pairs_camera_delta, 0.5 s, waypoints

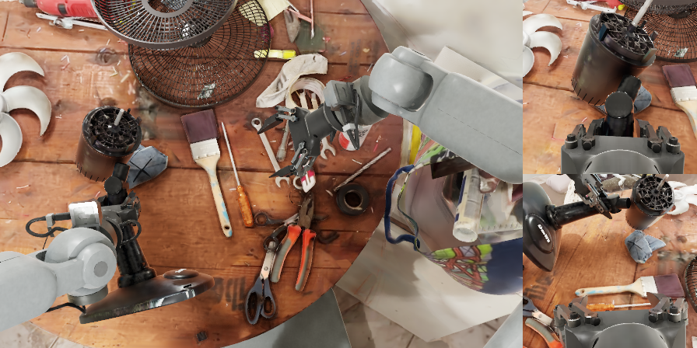R 8 -37 1074, -67 36 65, -24 -93 27, 89. L -268 41 1097, -6 -32 94, 99 -12 2, 46. Camera 1202, 0 -28 -96

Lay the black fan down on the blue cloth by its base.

R: position x=+0 y=+0 z=+0 grip=+1 | L: position x=-16 y=+10 z=+4 rotation rx=-1.2 ry=+0.1 rz=-1.1 grip=-46
